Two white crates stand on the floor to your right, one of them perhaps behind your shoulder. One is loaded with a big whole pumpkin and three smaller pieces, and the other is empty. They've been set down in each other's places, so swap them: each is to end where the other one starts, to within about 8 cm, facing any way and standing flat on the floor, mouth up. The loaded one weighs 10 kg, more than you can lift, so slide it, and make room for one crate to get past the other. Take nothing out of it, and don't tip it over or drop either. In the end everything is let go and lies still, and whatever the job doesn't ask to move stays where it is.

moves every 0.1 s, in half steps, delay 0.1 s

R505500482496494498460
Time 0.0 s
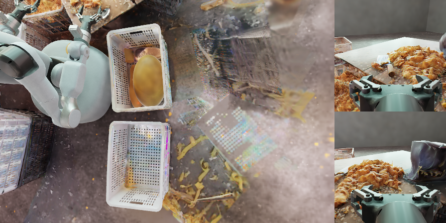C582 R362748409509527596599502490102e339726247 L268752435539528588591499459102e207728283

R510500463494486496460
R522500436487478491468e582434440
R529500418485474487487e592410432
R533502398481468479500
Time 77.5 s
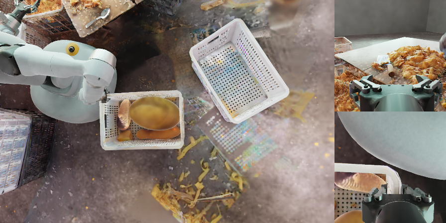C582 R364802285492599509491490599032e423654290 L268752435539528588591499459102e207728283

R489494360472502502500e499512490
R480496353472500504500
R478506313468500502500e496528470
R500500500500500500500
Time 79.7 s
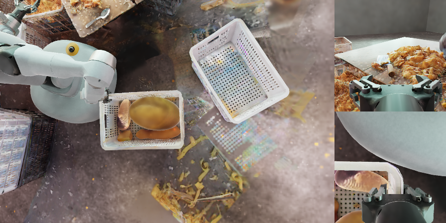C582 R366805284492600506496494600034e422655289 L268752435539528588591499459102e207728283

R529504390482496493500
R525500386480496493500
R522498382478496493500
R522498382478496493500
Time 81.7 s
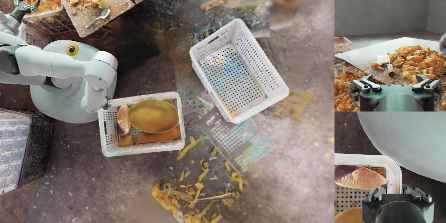C582 R365804275489599507487491599031e422656288 L268752435539528588591499459102e207728283

R501500512
R500500504
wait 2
R482506503504502502500
R464510506506504504500
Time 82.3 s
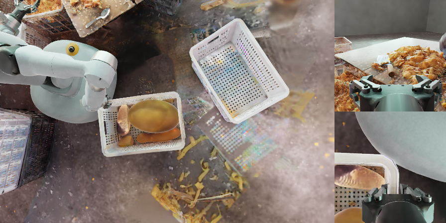C582 R364805277489599509487490599031e422657288 L268752435539528588591499459102e207728283

R473502486502506504500
R494490468496502500500
R503488456490500499500
R503490456490500499500
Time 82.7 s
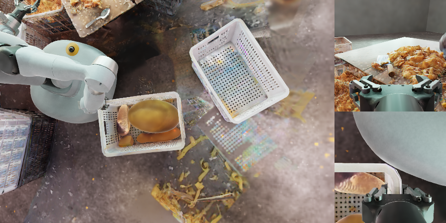C582 R361804275488599509490489599031e422658285 L268752435539528588591499459102e207728283

R502494446488500499500
R504496434486500499500
R501500430486500501500
R499504426486498501500
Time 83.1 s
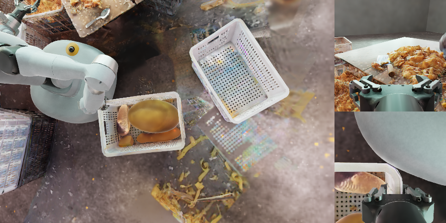C582 R361804274488599510489489599034e422658286 L268752435539528588591499459102e207728283

R497500420484498501500
R494494404480498501500e497504492
R490492402482496501500
R484494373478494501500e497510482
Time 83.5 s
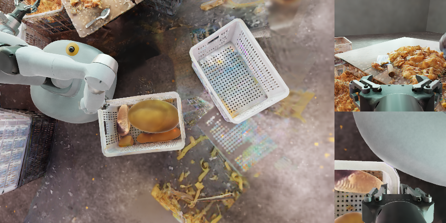C582 R361804275488599512486486598032e422658286 L268752435539528588591499459102e207728283

R482490383478496503500
R479490371476496504500e497508486
R472490358474496506500e495510480
R473490363474498506500
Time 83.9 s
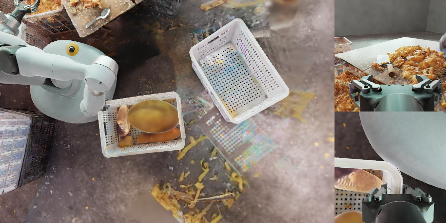C582 R360803274487598514483484597033e422658285 L268752435539528588591499459102e207728283

R474486357472498506500e497508488
R475486371474498506500
R472486348470500506500e497510484
R473484367474500506500
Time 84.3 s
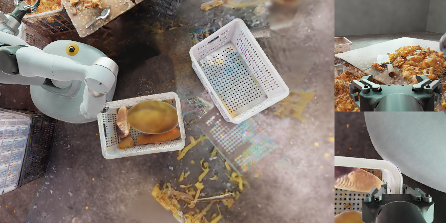C582 R359803272486598514480484597033e422659285 L268752435539528588591499459102e207728283

R476482357470500504500e497506488
R472482356472500506500e497508484
R471484368474498506500
R467480342472498506500e495512480
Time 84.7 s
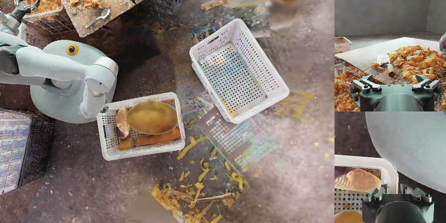C582 R359803269485598512478485596032e422658285 L268752435539528588591499459102e207728283

R473478365474500506500
R467474340470500506500e497510484
R471478364474500506500
R465472336470498506500e495510482
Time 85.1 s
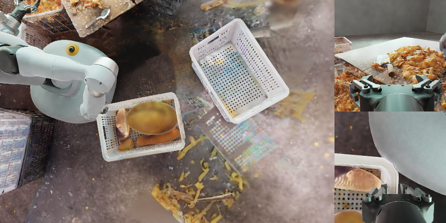C582 R358803267484598512477484596032e422659284 L268752435539528588591499459102e207728283

R468474352470500506500e497508486
R465470338470500506500e495510482
R471478366474500504500
R472476352470500504500e497508488
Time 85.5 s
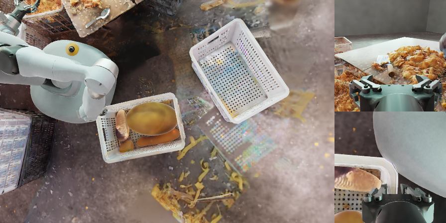C582 R357802264484598511476485596032e421659283 L268752435539528588591499459102e207728283

R471478360472500506500e497508484
R471480368476498506500
R472480354474496508500e495510480
R473482367476496506500
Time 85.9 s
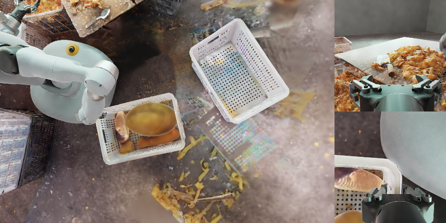C582 R356802261483598510475486596033e421660283 L268752435539528588591499459102e207728283

R472480358474494506500e495508482
R472478358474496506500e495508482
R473480360472498506500e495510482
R465478342472496506500e492514472
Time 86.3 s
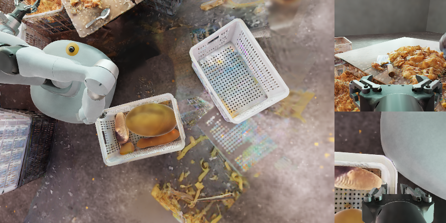C582 R356801259482598510472485595032e421659283 L268752435539528588591499459102e207728283

R473478369474498506500
R472474348470498506500e495508482
R473474362472500506500e495508484
R470476354472498506500e495510480
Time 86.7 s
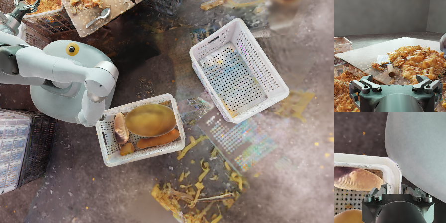C582 R356801260482598510471485595032e421660282 L268752435539528588591499459102e207728283

R467474338472498506500e492514474
R470476356470500506500e495510480
R469474364474498506500
R467470342470498506500e495510480
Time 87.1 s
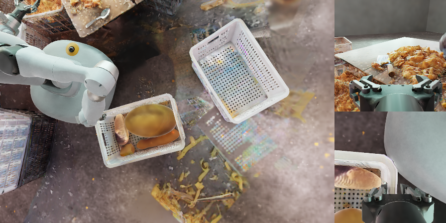C582 R355801256481598510469485594032e421660282 L268752435539528588591499459102e207728283

R471474368474498506500
R467468342470498506500e495510480
R473472367474500506500
R465466336470498506500e495510478
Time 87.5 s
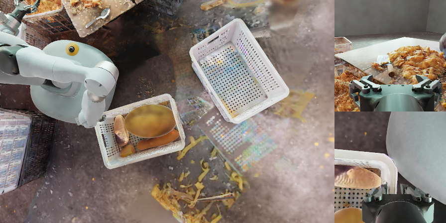C582 R355800254481598510468484593032e421660282 L268752435539528588591499459102e207728283

R471470364472498506500
R469464340468498506500e495508482
R473466365472498504500
R469460336468498504500e495506484
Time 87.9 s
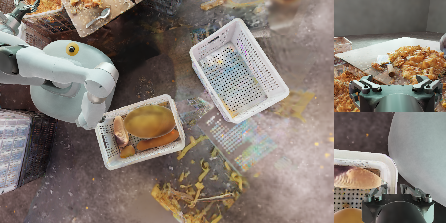C582 R354799252480598509466485593032e421660281 L268752435539528588591499459102e207728283

R473462363472498506500
R469454334468496506500e495506484
R472462354470498506500e495506486
R473464362474498506500
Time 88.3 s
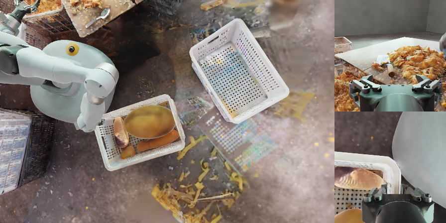C582 R353798251479597509466484593032e421661281 L268752435539528588591499459102e207728283

R478466353470498504500e495506486
R478470373474498504500
R471460342470496506500e495508480
R475464369474496506500
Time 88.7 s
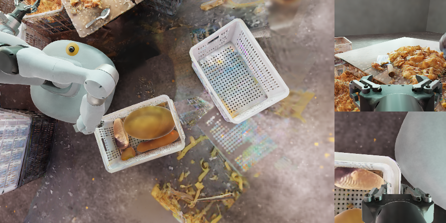C582 R353798250479597509464484592032e421661280 L268752435539528588591499459102e207728283

R476458343468496506500e495504486
R479464371474498504500
R473456337468496506500e495506482
R477460367474496506500
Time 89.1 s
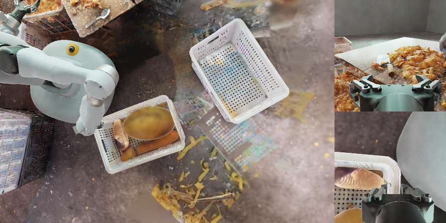C582 R352797244478597507463485592033e420661280 L268752435539528588591499459102e207728283

R483460361472494506500e497502488
R481466371474496504500
R488472375474494504500e495502482
R486472375476494504500e493504480
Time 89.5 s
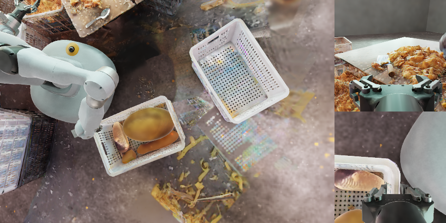C582 R351796240476597505460485590032e420662278 L268752435539528588591499459102e207728283

R487472367476494504500
R481464329470492504500e490508471
R485464361472496504500
R497468370472494502500e495498488
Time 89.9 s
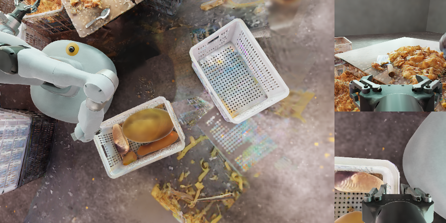C582 R349795236475597505458485590032e419662276 L268752435539528588591499459102e207728283

R494470374474492502500e495500482
R493468368474494502500
R493460334468492502500e493502478
R491460370474496502500
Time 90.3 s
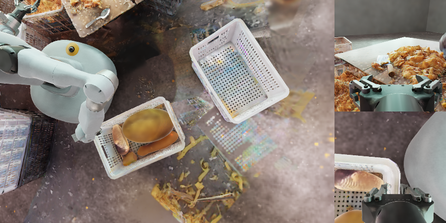C582 R350796238475597506457483589032e419662276 L268752435539528588591499459102e207728283

R491454334468494502500e493500480
R489458370472496502500
R491450338466494502500e495498484
R487456363470496504500e495498484
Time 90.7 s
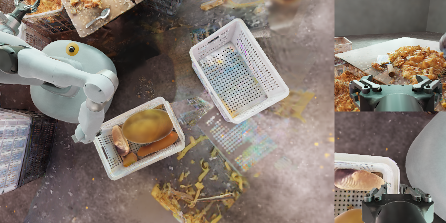C582 R350795233475597503454486588031e419662276 L268752435539528588591499459102e207728283

R490460372476496504500
R502476408482496501500
R504478412482496499500
R502474410478498499500
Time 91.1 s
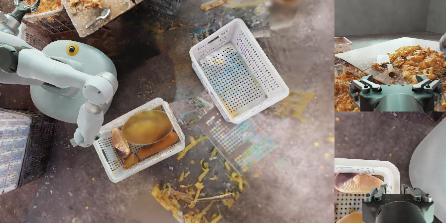C582 R348793227473596501454486587035e419662275 L268752435539528588591499459102e207728283

R502474408478496499500
R502474408478496499500
R504472410478498499500e498500494
R504472408478498499500
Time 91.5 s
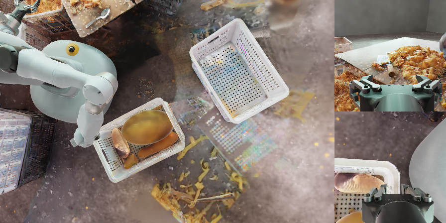C582 R348792227473596501453486587033e419662274 L268752435539528588591499459102e207728283

R507470399476498500500
R500500500500500500500
R500500500500500500500
hold
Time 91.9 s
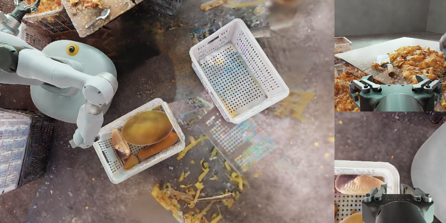C582 R348792225473596500453487588031e418662274 L268752435539528588591499459102e207728283

R500498494
R500498494
R500498494
R500498494
R500498494
R500498494
R500498494
R500500494
R500500496
R494526494
R486552495498502500500
R486566497498502500500
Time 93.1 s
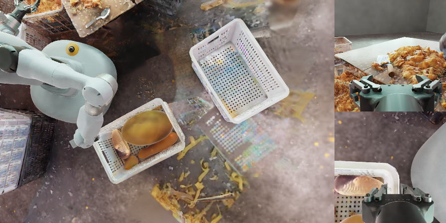C582 R345795224471596499454487588031e417663271 L268752435539528588591499459102e207728283

R492572499e474520448
R503552488496502496500
R520506475494498496500
R525490460490498495500
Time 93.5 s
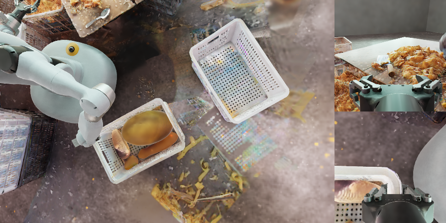C582 R342803224470595498455487588032e414666264 L268752435539528588591499459102e207728283

R528488446488496495500
R535488429484496493500e502492502
R535488424484494493500
R546482403479492491500e502488502
